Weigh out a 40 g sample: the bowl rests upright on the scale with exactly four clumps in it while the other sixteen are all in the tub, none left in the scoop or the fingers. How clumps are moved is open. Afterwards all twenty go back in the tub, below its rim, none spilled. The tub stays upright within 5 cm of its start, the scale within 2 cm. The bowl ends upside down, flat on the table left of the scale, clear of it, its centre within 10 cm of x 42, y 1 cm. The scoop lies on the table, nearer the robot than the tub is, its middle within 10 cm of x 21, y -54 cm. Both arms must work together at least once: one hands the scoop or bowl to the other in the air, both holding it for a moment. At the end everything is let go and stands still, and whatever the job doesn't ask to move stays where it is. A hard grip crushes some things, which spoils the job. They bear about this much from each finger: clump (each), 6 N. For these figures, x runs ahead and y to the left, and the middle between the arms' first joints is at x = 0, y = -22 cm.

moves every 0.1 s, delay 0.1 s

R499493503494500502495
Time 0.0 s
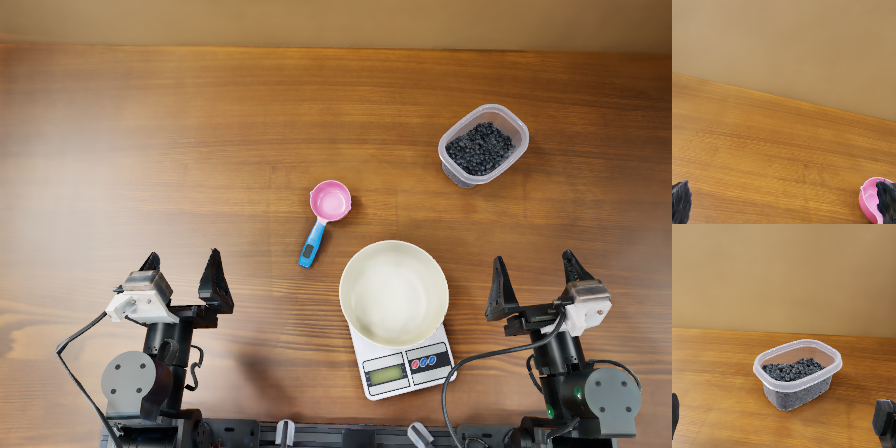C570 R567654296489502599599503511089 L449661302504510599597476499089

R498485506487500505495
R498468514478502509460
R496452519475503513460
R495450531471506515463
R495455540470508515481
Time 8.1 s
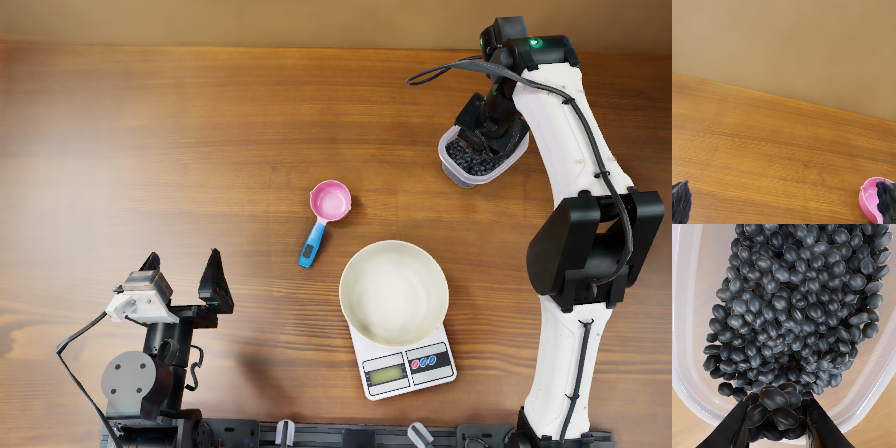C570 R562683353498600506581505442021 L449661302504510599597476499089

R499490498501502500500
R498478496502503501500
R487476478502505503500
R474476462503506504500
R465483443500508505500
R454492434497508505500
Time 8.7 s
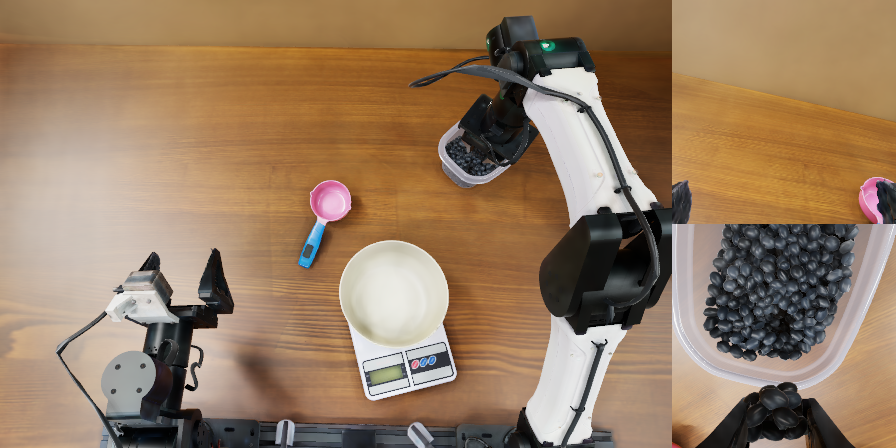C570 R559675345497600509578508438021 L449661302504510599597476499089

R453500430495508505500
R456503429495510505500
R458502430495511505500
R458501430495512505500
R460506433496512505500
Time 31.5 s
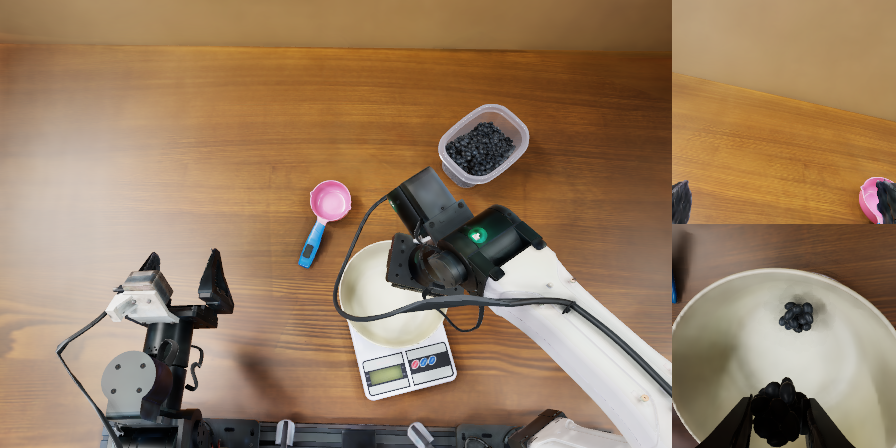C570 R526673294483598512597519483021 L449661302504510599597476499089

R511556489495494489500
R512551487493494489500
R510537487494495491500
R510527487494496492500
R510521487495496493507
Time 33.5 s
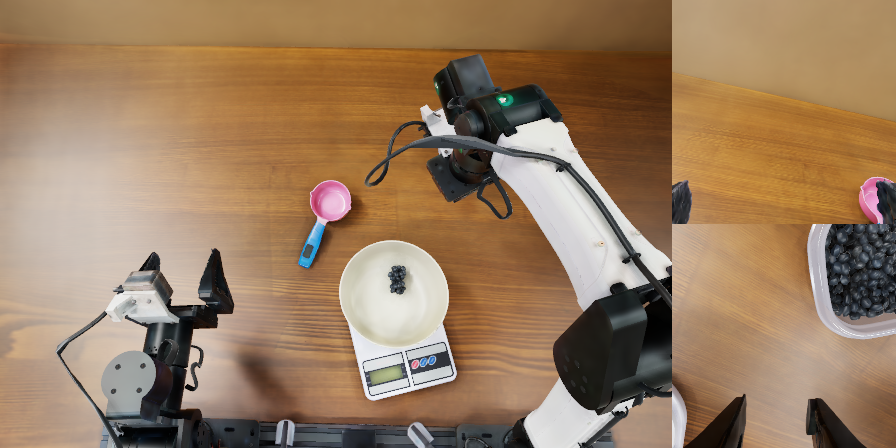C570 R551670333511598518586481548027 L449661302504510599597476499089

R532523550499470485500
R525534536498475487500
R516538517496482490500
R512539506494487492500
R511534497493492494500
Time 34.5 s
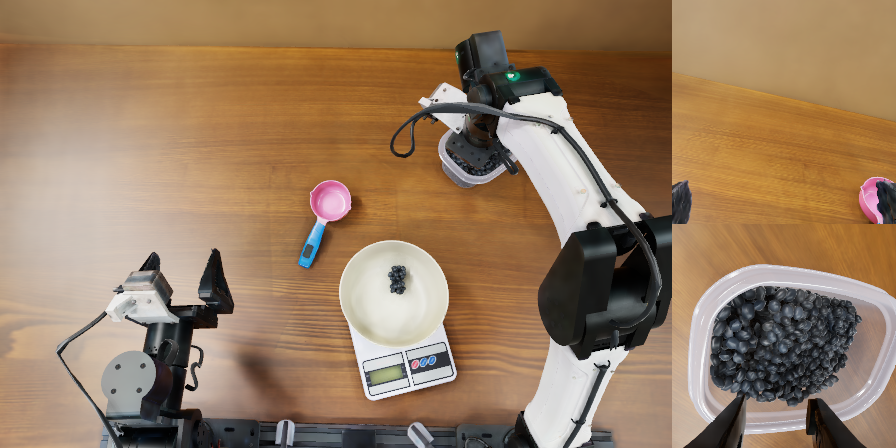C570 R561679352519594528559466573027 L449661302504510599597476499089

R507518495495501498500
R504512496496500499500
R502505498
hold
hold
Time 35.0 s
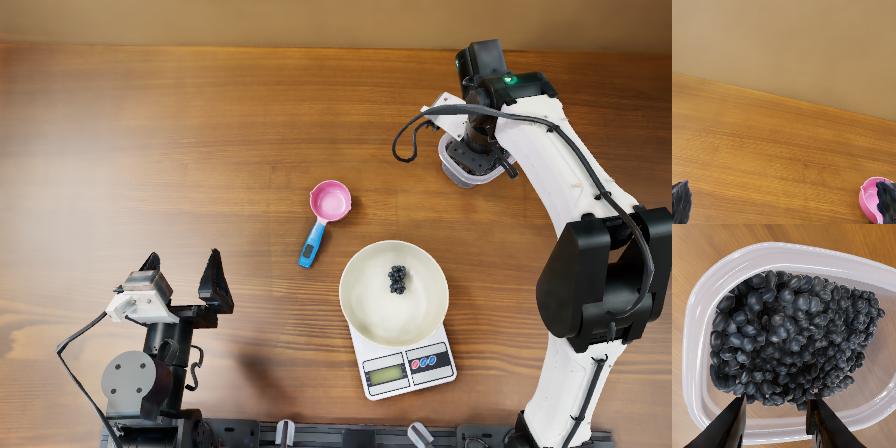C570 R563683350521595523559469575027 L449661302504510599597476499089

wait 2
R502513503501505499500
R504526507501510498500
R506533508501509498500
R508534506500507499500
R506518503501505500500
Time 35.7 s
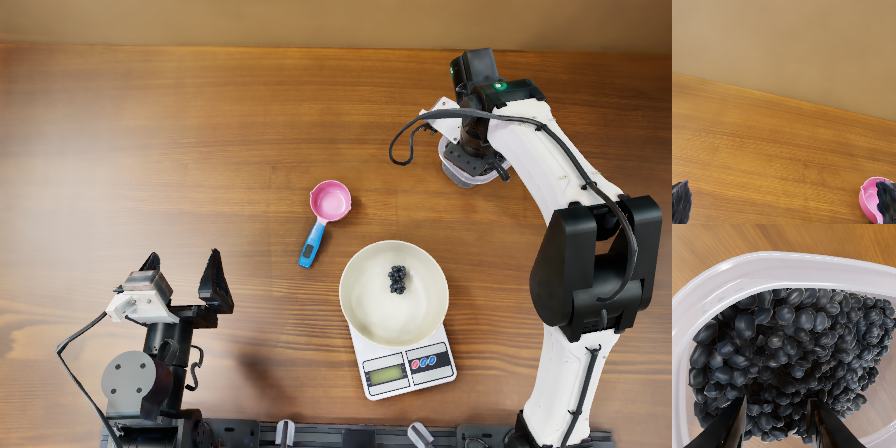C570 R564691352523595522561468572027 L449661302504510599597476499089

R504506502501504500500
R501500502502503500500
R500499502502503500500
R500499502
R500499502
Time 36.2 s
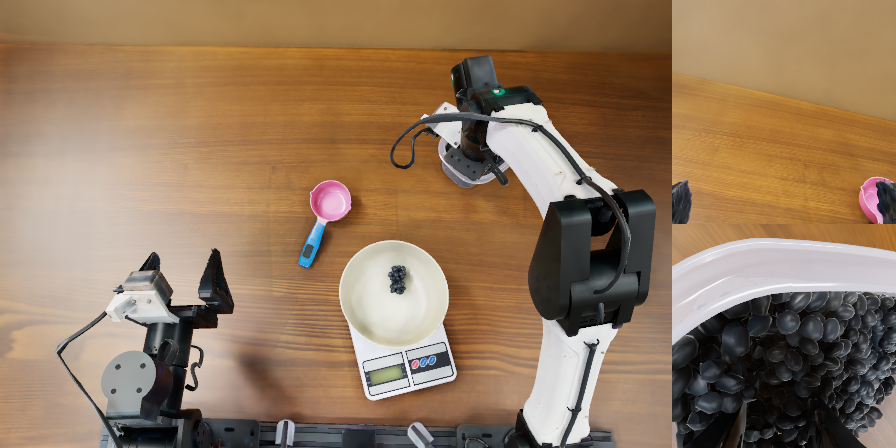C570 R565694353524595521562468571027 L449661302504510599597476499089

R500499502
hold
hold
hold
hold
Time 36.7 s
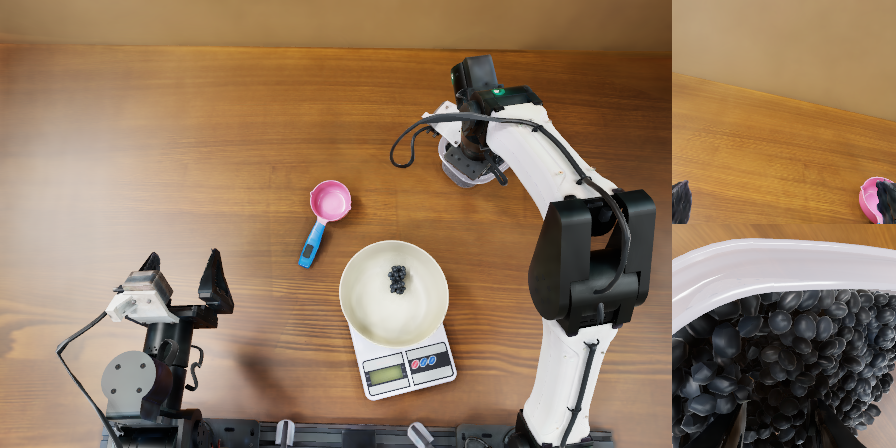C570 R565694353524594522564467569027 L449661302504510599597476499089

R499502502
R499504503
R500506503
R501506504
R501506504
R502506503
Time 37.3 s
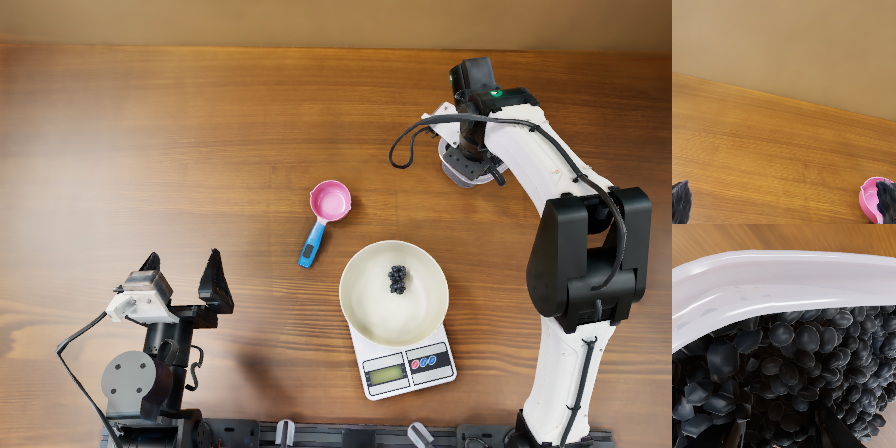C570 R565696354524594522564467569027 L449661302504510599597476499089

R502505502
R502504501
R502503500499499500491
R502503500499499500491
R502503500499499500495
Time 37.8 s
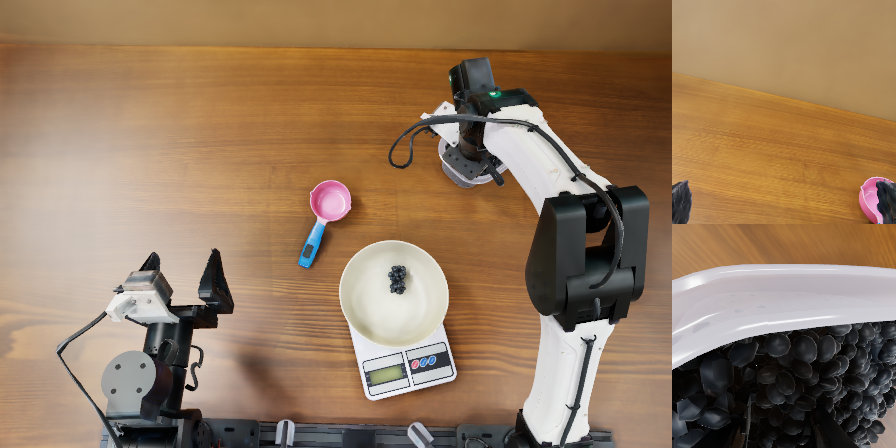C570 R565697354524594523564467569021 L449661302504510599597476499089

R502503500
R501487502502499501500
R500471505506499502500
R499460507509499502500
R499448508512499502500
R498451508511499502500
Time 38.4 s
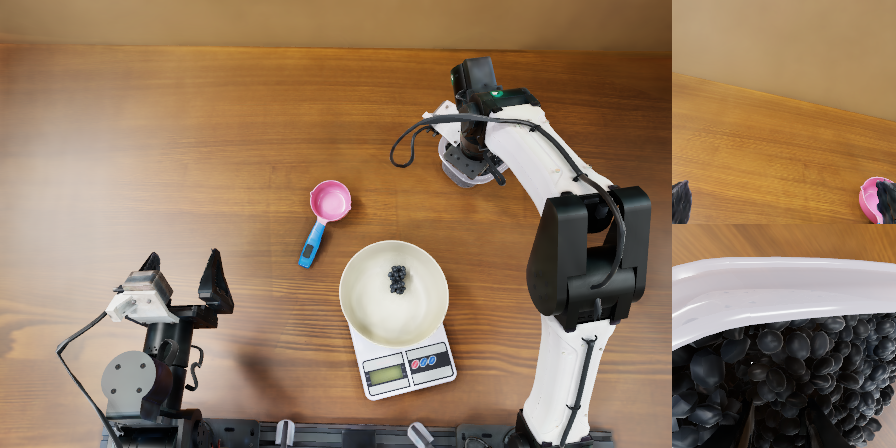C570 R566695355524594524565466568019 L449661302504510599597476499089

R498460506509499502500
R498472504506499501500
R498477503505499501500
R499477503505499501500
R498477503505499501500
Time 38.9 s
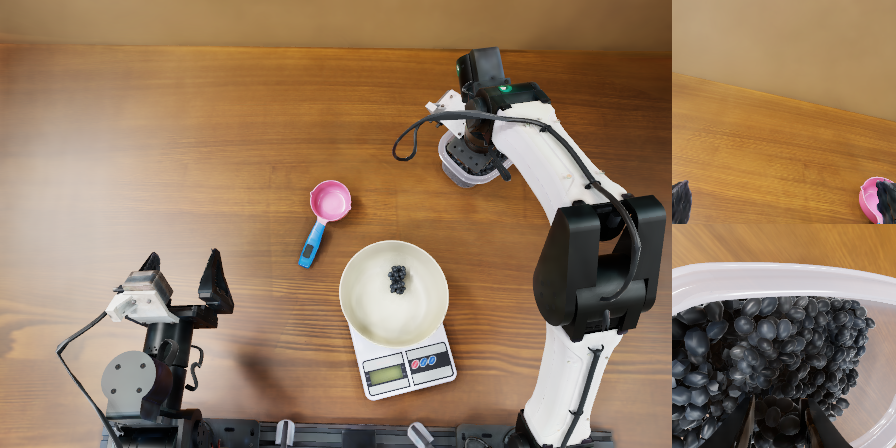C570 R566690356524593529565463566019 L449661302504510599597476499089

R498479503504499501500
R499484502503499501500
R499492501
R499496502
R499498501
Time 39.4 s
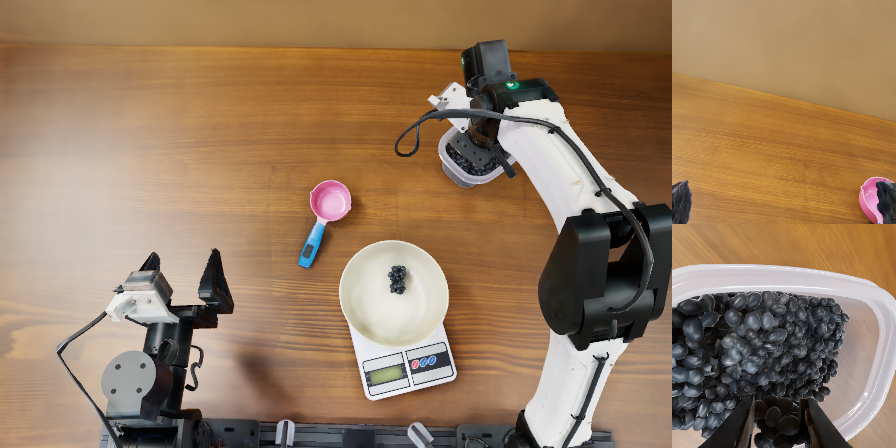C570 R566685356523592532565461565019 L449661302504510599597476499089

R499498501
R499498502
R499498502
hold
hold
hold
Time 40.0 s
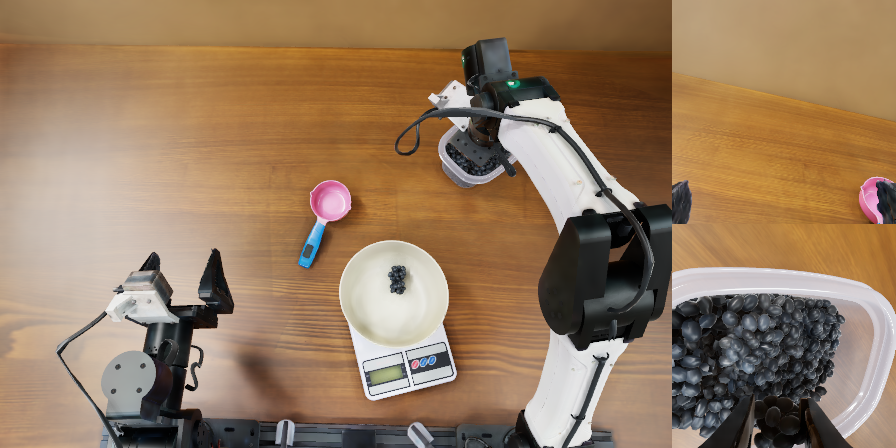C570 R565684357523592533565461565019 L449661302504510599597476499089

R498489497499503501500
R497476494499505502500
R485474475500510505500
R473479455500515507500
R463486435499518508500
R455497425497519508500
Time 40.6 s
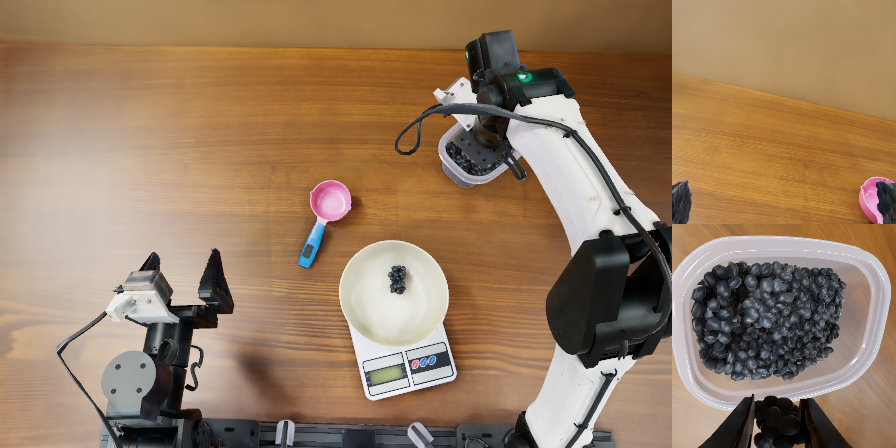C570 R562674347522593528571465560019 L449661302504510599597476499089

R456504422495521508500
R459506421495523508500
R460505422496525508500
R461503422496525508500
R462505423496525508500
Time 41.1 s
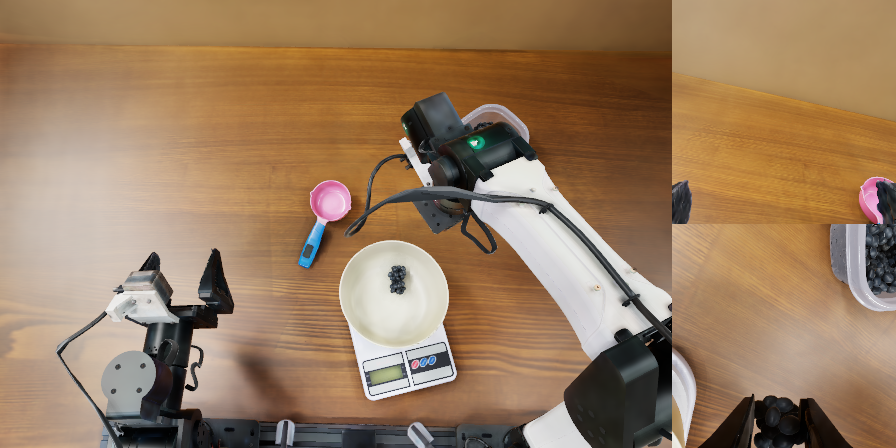C570 R543670317518596520585475547019 L449661302504510599597476499089

R463508424496526508500
R472526438496523506500
R480542452496521505500
R492555471495517502500
R499558480495513500500
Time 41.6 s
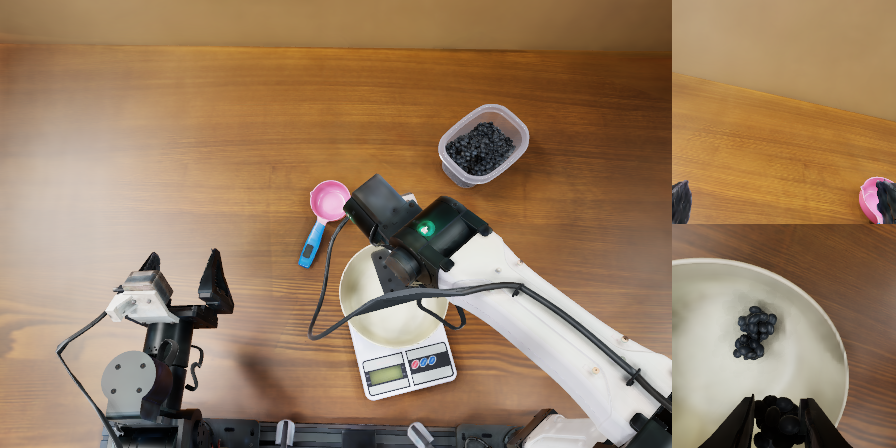C570 R529674295511598515595485527019 L449661302504510599597476499089

R503550487496508498500
R505545487495505496500
R506534488495503495500
R506525488495502495500
R505519489495502495508
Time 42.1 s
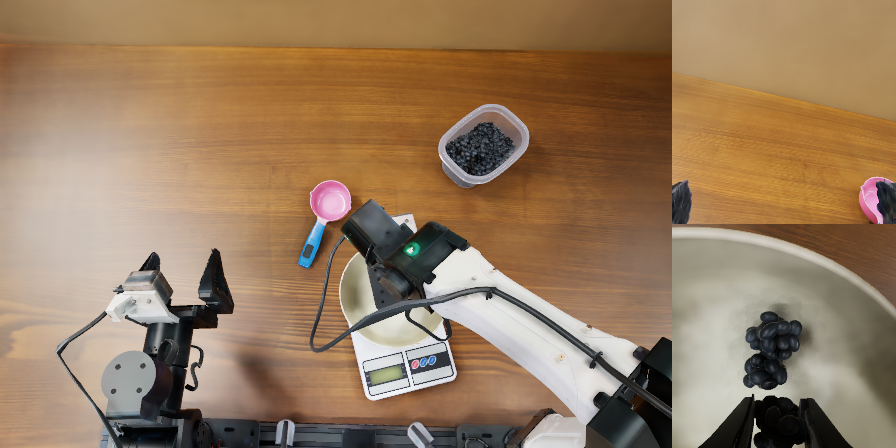C570 R528686293508599514598489519019 L449661302504510599597476499089

R505518490496501495508
R505504490496502495505
R505490490496503496500
R506466502498506498500
R503445519503509502500
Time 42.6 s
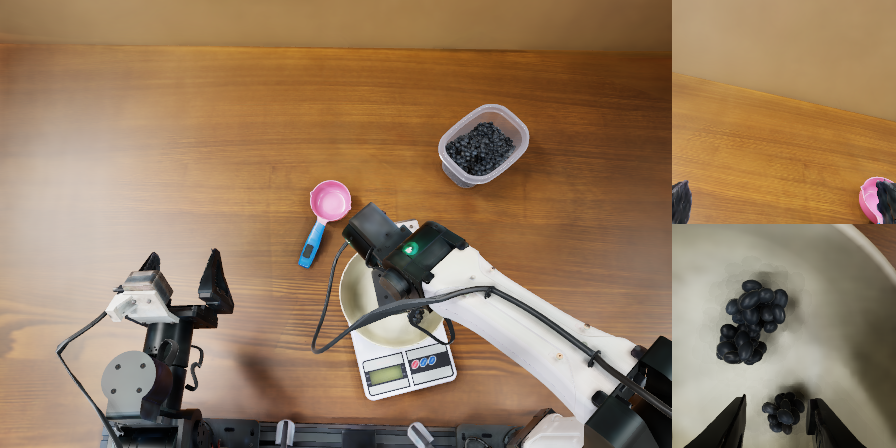C570 R530685290513599508597485518027 L449661302504510599597476499089

R511456546506514505500
R525477565506518506500
R536498573503519504500
R537510574500516503500
R534512574500514503500
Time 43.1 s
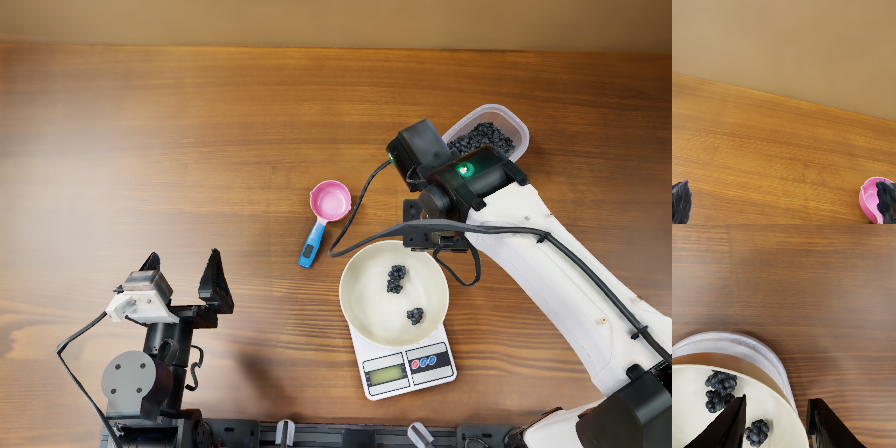C570 R540671312509599512599492493027 L449661302504510599597476499089

R533510575501514504500
R532509575502514504500
R534511573501515504500
R529518561500513503500
R524524552500512503500
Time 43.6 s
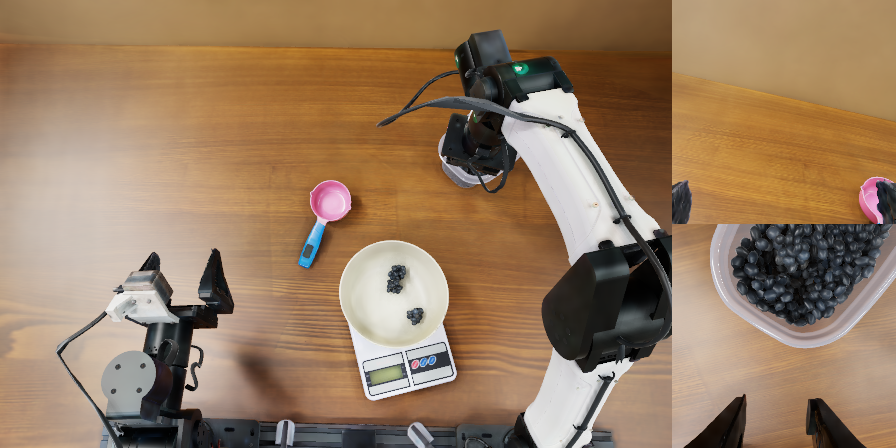C570 R556673344507599515595498469027 L449661302504510599597476499089

R513530530499509502500
R506533515499507502500
R501525505499505501500
R502520498496504501500
R503518495495503500500
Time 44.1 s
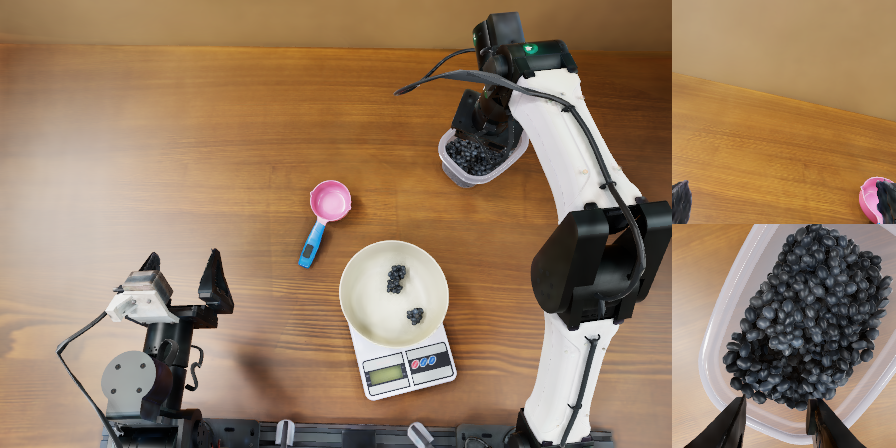C570 R561679355505598518592502461027 L449661302504510599597476499089

R503517496496502500500
R503517496496502499500
R503517496495502499500
R503515497496502499500
R503511498497501499500
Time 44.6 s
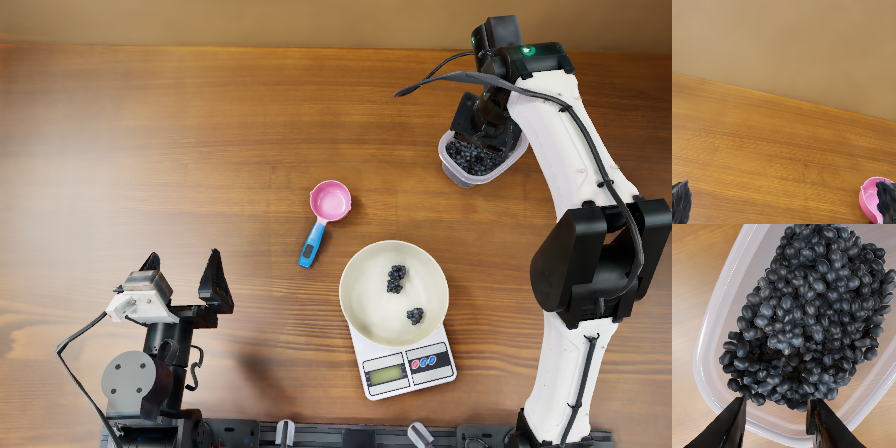C570 R561681355505599516592501460027 L449661302504510599597476499089

R502504498
hold
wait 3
R503509500502498501500
R505518501504496501500
R505521501504495501500
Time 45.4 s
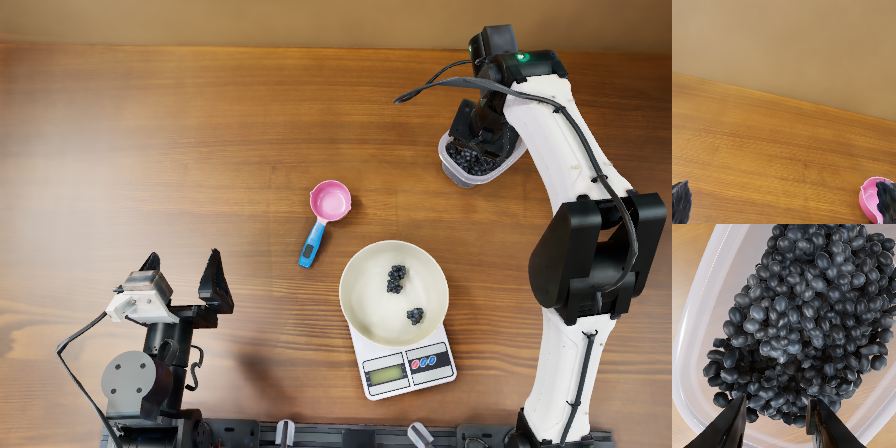C570 R562689354506599514591501459027 L449661302504510599597476499089

R503513503505495502500
R499504507505495502500
R498500507504496502500
R497495507504496502500
R498495504503497501500
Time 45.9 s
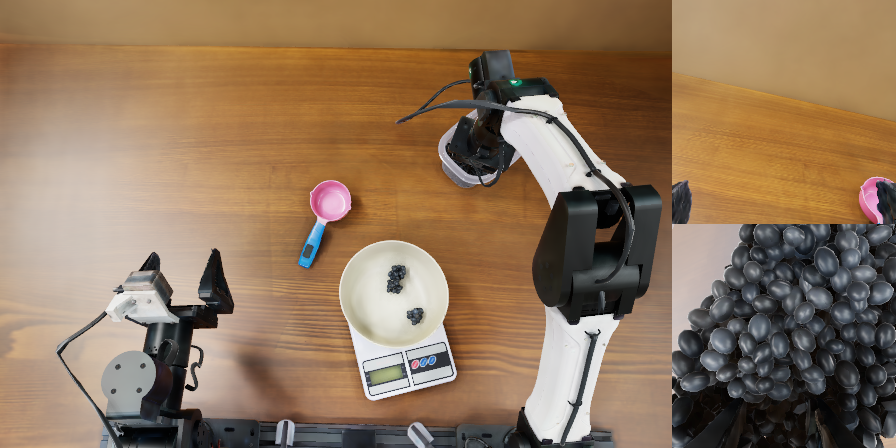C570 R563697354505599516592502460027 L449661302504510599597476499089

R499494503502497501500
R498493504502497501500
R498493504503497501500
R498492504503497501500
R498493503502498501500
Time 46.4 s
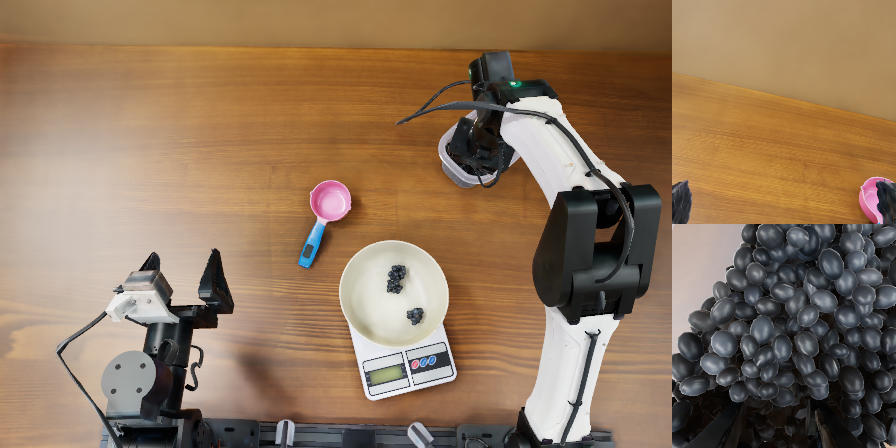C570 R563697355505599516592502461027 L449661302504510599597476499089

R499493502
R499493503
R499493503
R499493503
R499493503
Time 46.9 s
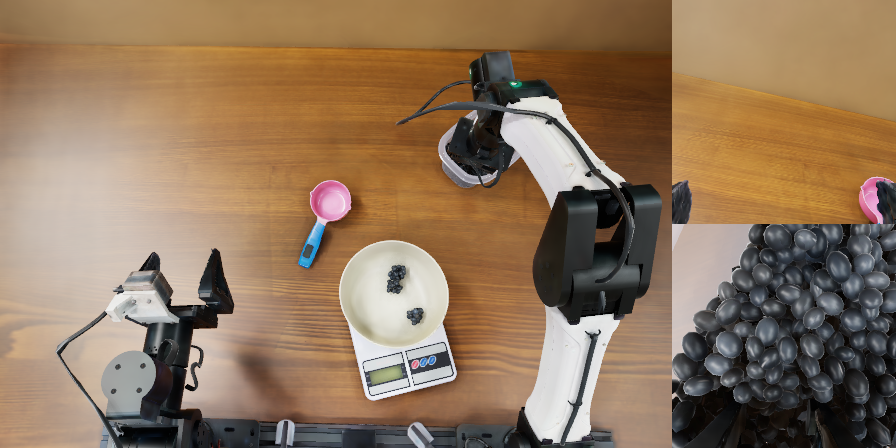C570 R563697355504599517593503463027 L449661302504510599597476499089

R500493503
R500493502
R500494502
R500496502
R500498501
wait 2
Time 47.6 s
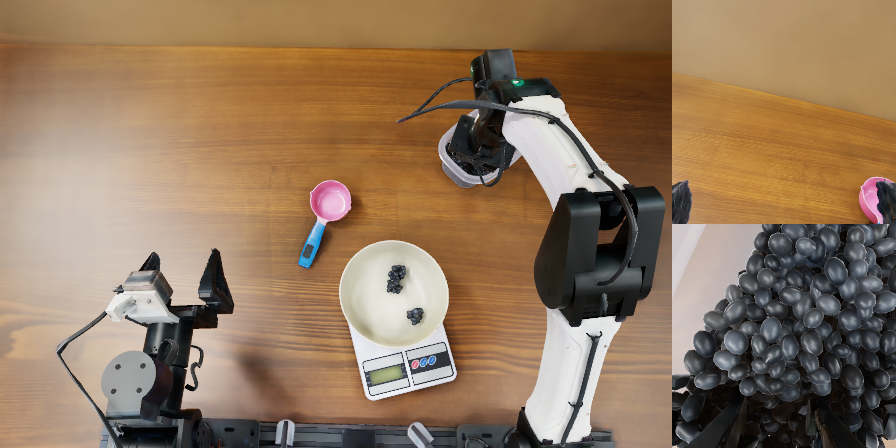C570 R563695355504598518593503463027 L449661302504510599597476499089

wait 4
R500503501
R499505503
R499507503
R499510503
R500514502
R500516502
R500516501
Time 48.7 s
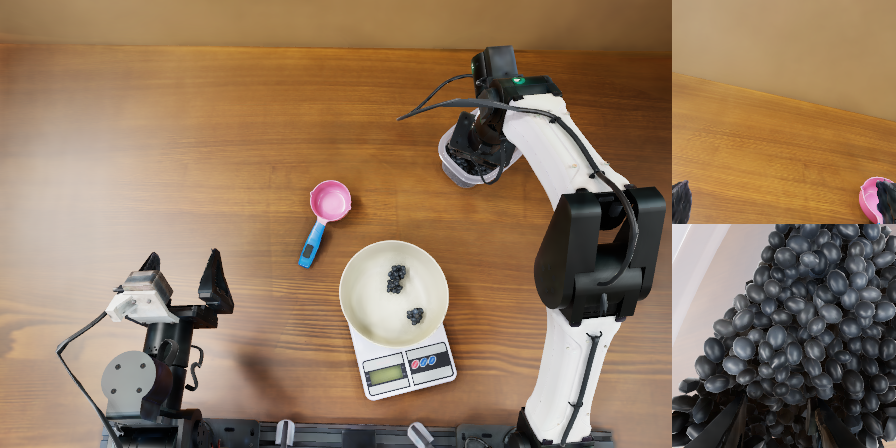C570 R563695356504598520593504463027 L449661302504510599597476499089

R500516500
R500516499497500500491
R500516499497500500491
R500516499497500500495
R500517498
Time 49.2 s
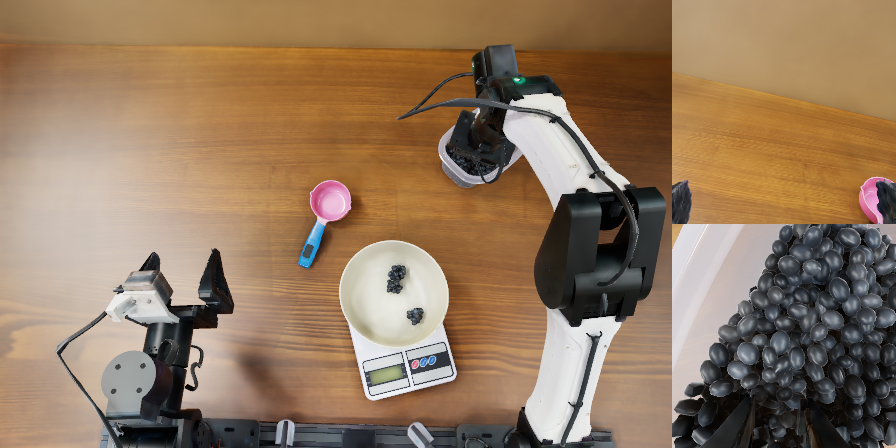C570 R563694357503598521593505463018 L449661302504510599597476499089

R500501501501500500500
R499484504505500500500
R499469505508500501500
R499458505510500501500
R499460504509500501500
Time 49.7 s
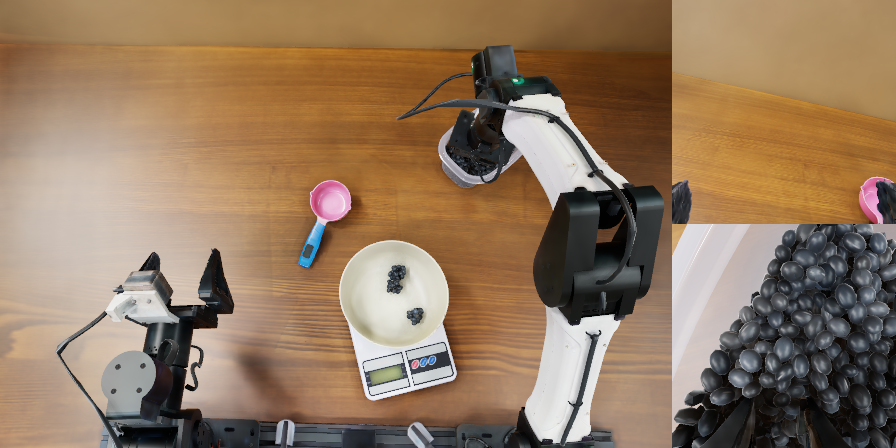C570 R563694358503598522593505463018 L449661302504510599597476499089

R500469502507500501500
R500482500504500500500
R500488500
R500488499
R500488499
R500488499
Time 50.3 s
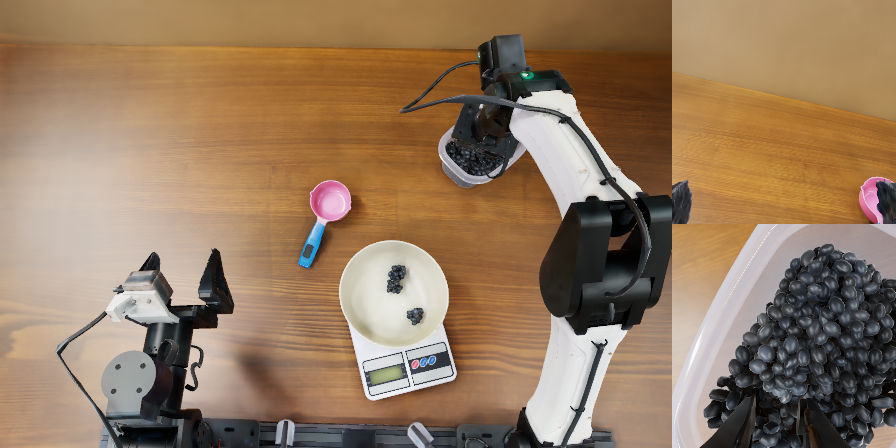C570 R563688359503596527593508463018 L449661302504510599597476499089

R500491499
R500498498
R500503498
R500505497
R500504498
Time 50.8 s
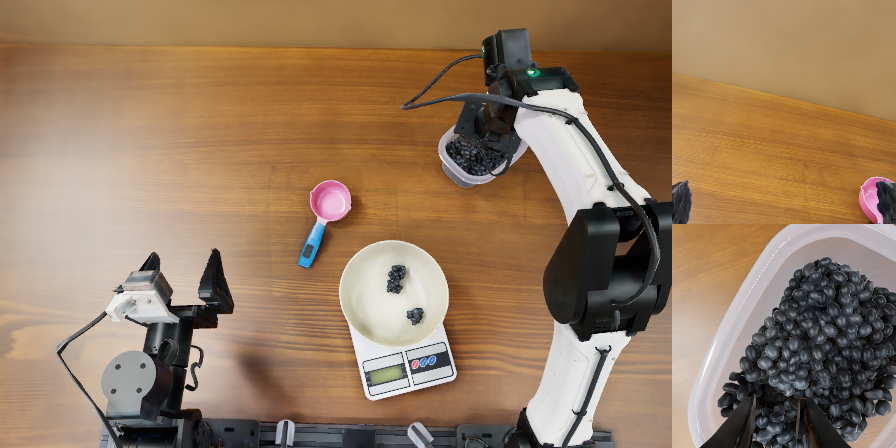C570 R563684359502595530593509464018 L449661302504510599597476499089

R500504498
R500503499
R500502499
hold
hold
R500500500500494498510
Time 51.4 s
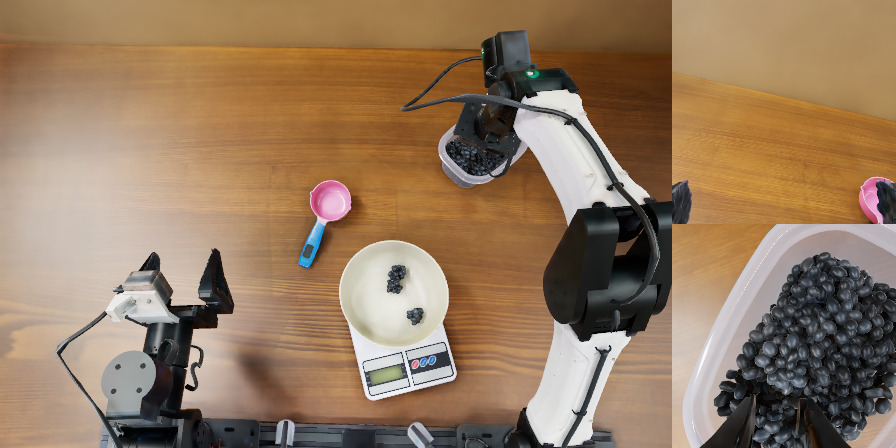C570 R563685359502596529593509464018 L449661302504510599597476499089

R500498500499489495510
R499496498499479492505
R499494496500471489500
R498492495500464486500
R498489493500460485500
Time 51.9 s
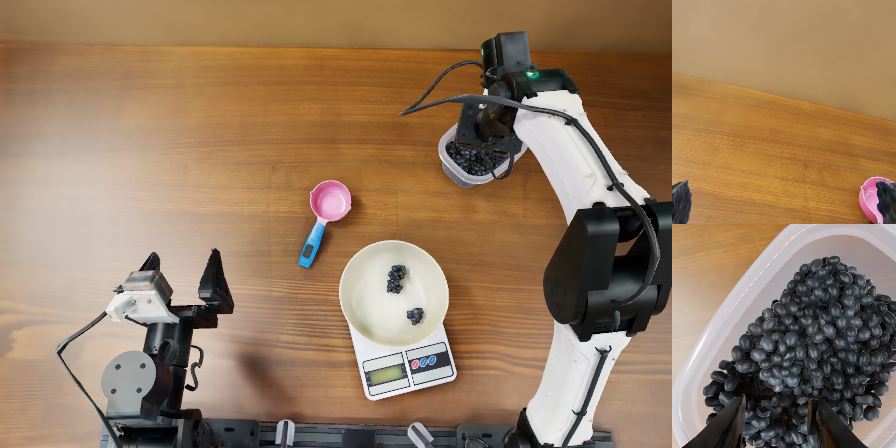C570 R563685357504596528599500485028 L449661302504510599597476499089

R496487494501458484500
R494486494501457484500
R493487493500456483500
R493489493500456483500
R494490493500457483500
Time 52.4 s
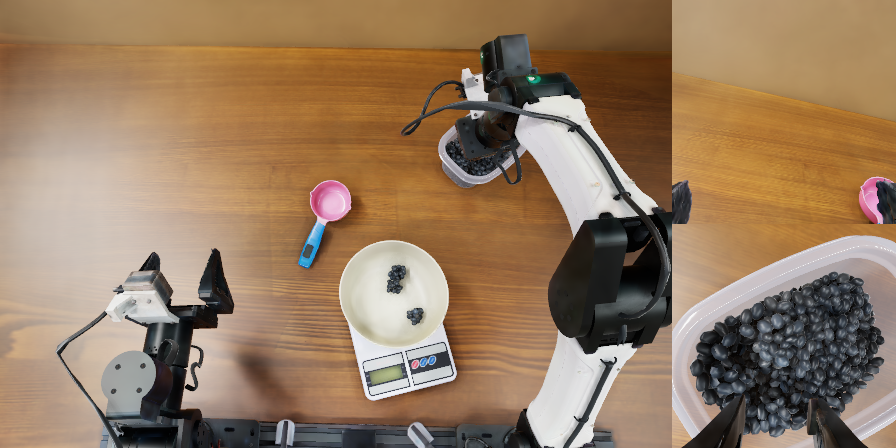C570 R563682354507595529594484530028 L449661302504510599597476499089

R494489493500457483500
R494492494499461484500
R494494496499465485500
R496504501500475489500
R498511504500483493500
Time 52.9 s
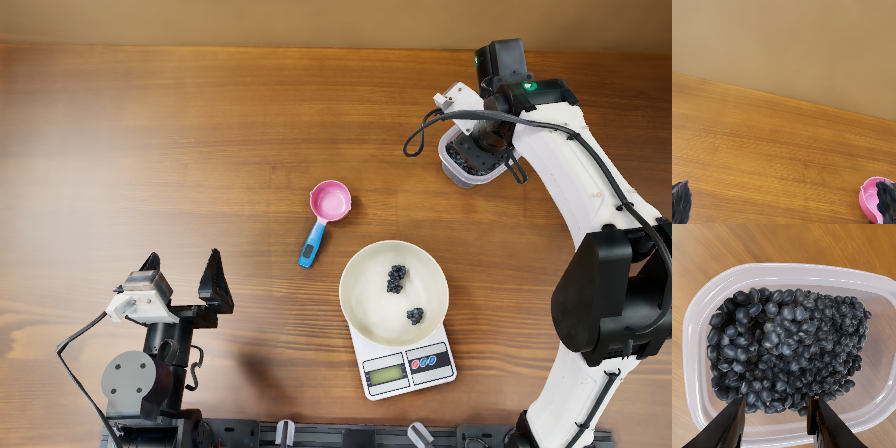C570 R562681352510595531567470568028 L449661302503510599597476499089

R500523507500490496500
R501534510499494498500
R502541509497496499500
R503548506494497499500
R502538501494498499500
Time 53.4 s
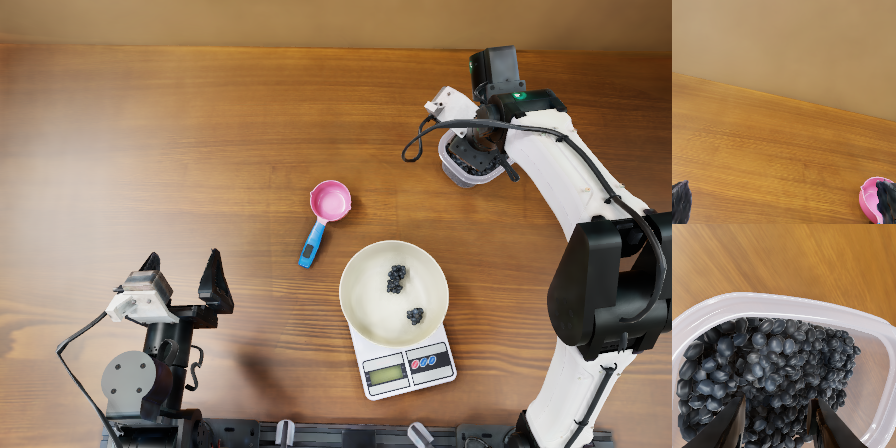C570 R562687357510592537558464573028 L449661302503510599597476499089

R502526499495499499500
R502517498496499500500
R502515499497499500500
R502515499497499500500
R502515498496499500500
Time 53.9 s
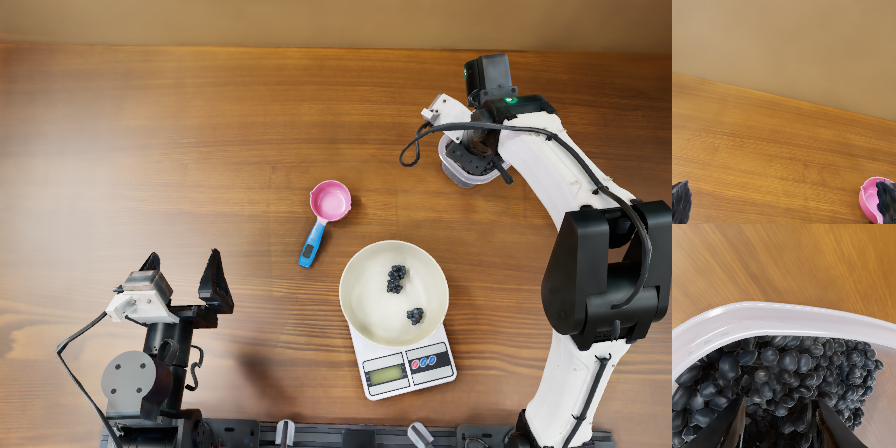C570 R562691357511593535557465574028 L449661302503510599597476499089

R503514498496500500500
R502509499
R500502500
R499498500
R498498501
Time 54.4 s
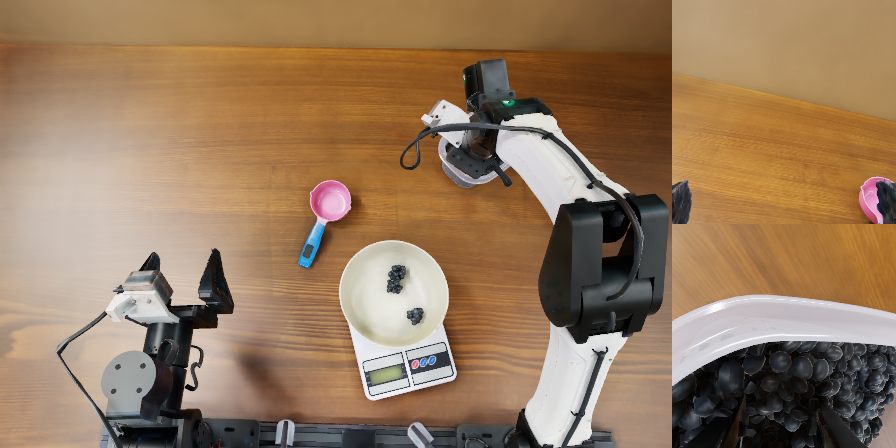C570 R563695356511594532557467576028 L449661302503510599597476499089

R499497501
R499497501
R499497502
R499497502
R499497502
R499497502
R499497502
R498497503
R497498503
R497499502
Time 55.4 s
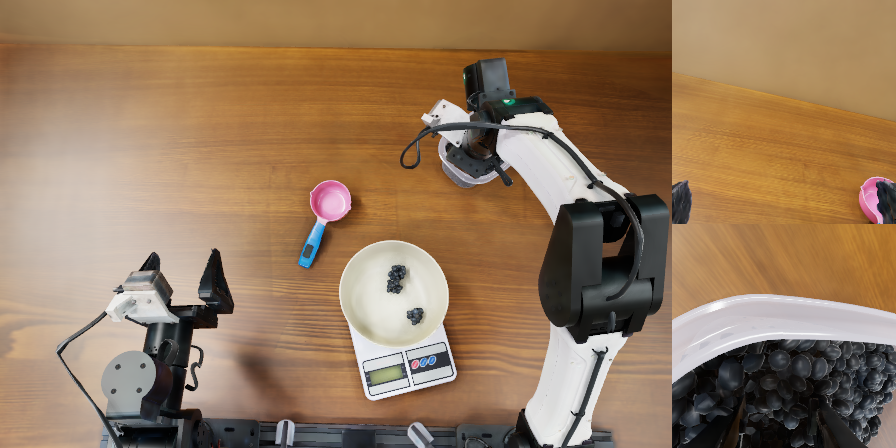C570 R563695357511594532557467575028 L449661302503510599597476499089

R497501501
R498504501
R498506502
R498509502
R498510502
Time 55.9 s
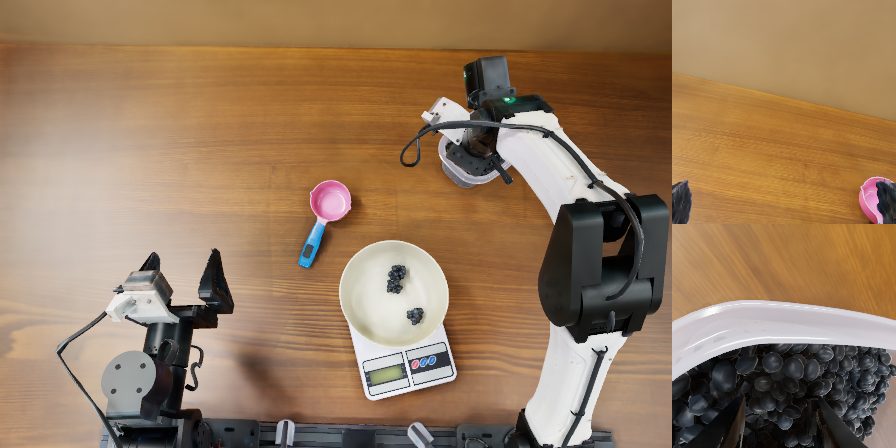C570 R563695357511594532557467575028 L449661302503510599597476499089

R498510503
R499510504
R499508503
R499506502
R499505502
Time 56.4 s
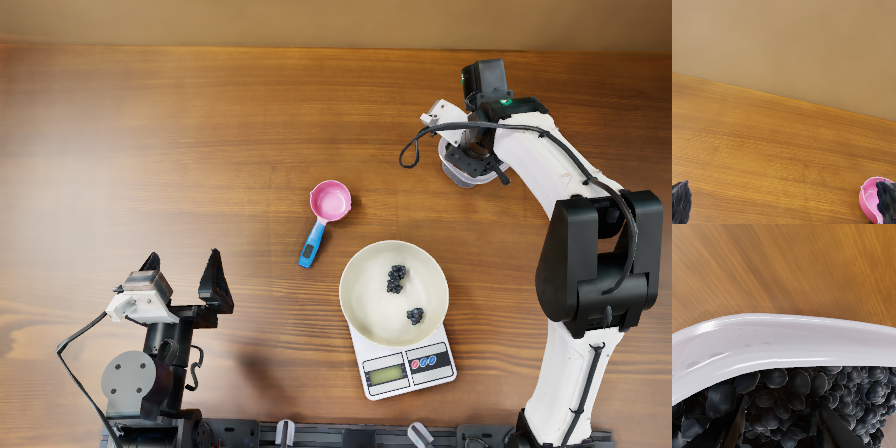C570 R563697358511594532557467575028 L449661302503510599597476499089

R499505502
R499505502500500500490
R499504501500500500490
R499503500500500500495
R499502499
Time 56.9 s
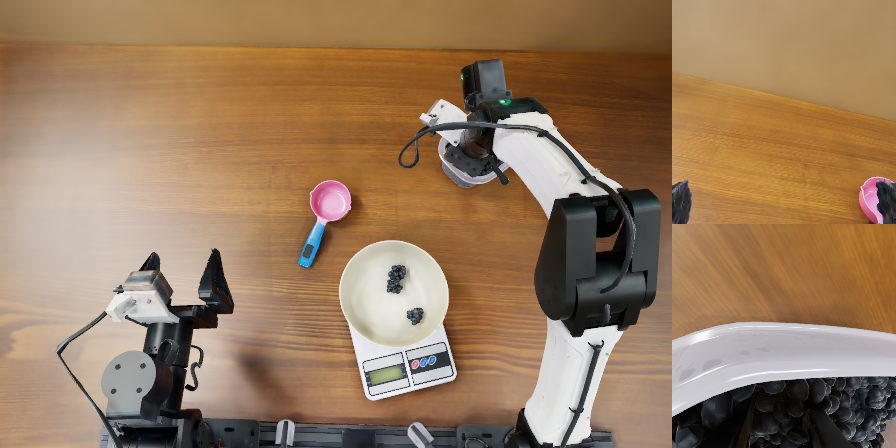C570 R563697358511594532557467575020 L449661302503510599597476499089

R499487502503500501500
R499472504507500501500
R499460505509500502500
R498449506511500502500
R499453505510500502500
R499462503508500501500
